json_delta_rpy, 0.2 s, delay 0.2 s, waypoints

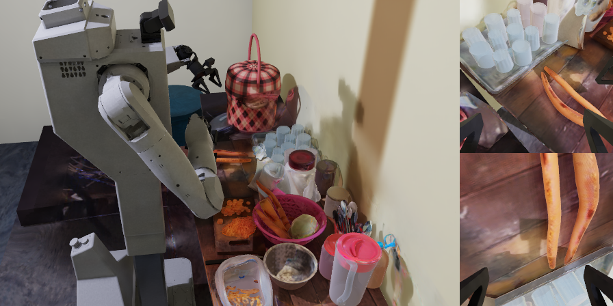R 315 238 103, 33 31 -89, 17 91 38, 86. L 345 488 287, 57 -58 -58, -71 -71 1, 89. Camera 130 -1532 1316, 12 82 -56, 99 -14 0

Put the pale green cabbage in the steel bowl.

{"right": {"position": {"x": 20.2, "y": -49.5, "z": 26.1}, "rotation": {"roll": 2.0, "pitch": 0.7, "yaw": -5.9}, "grip": 1.00}, "left": {"position": {"x": 0.4, "y": -0.4, "z": 0.3}}}
